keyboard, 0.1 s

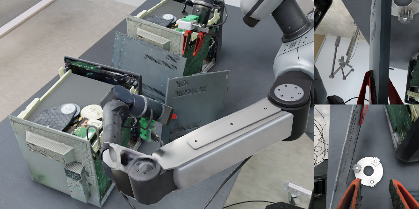R 103 657 955, -28 78 -57, -82 11 56, 31. L 48 773 792, 65 64 42, -68 24 69, 4. Camera 1015, 0 68 73, 100 0 0

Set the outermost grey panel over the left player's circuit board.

R> d3 f5 w2 q1 j2 L> a3 s5 i1 q1 x4
